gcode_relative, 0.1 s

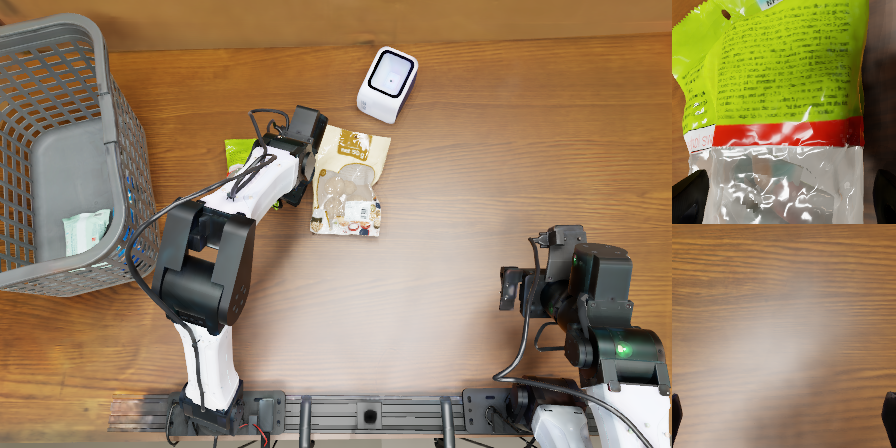R 206 -259 143, 56 1 -83, 1 -100 0, 99. L 425 194 39, 31 42 -85, -29 -81 -50, 78. Camera 33 34 904, 33 3 -95, -1 -100 -3

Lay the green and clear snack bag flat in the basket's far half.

T1 G91 G1 X0.0 Y0.0 Z0.0 A0.0 B0.0 C0.0 S98.8
T2 G91 G1 X0.2 Y0.2 Z0.4 A0.0 B0.0 C0.2 S67.5
